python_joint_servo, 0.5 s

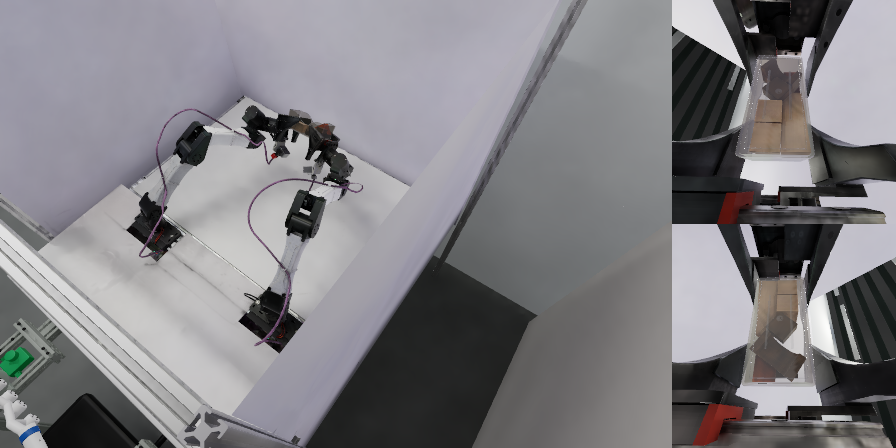R joints 11 142 106 61 -67 -114, 571 -48 286, 17 97 17, -75 2 66, 90. L joints -14 145 110 62 65 113, 570 21 287, 15 -97 20, 74 -2 -67, 80. Camera -210 -711 1301, 42 31 -85, 59 -81 0
right.servo_j([0.192, 2.482, 1.847, 1.073, -1.169, -1.997])
right.gripper.move(0.090)
left.servo_j([-0.248, 2.527, 1.918, 1.083, 1.126, 1.964])
left.gripper.move(0.080)

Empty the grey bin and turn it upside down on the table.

right.servo_j([0.191, 2.479, 1.844, 1.069, -1.173, -1.999])
right.gripper.move(0.072)
left.servo_j([-0.249, 2.527, 1.915, 1.090, 1.129, 1.966])
left.gripper.move(0.074)
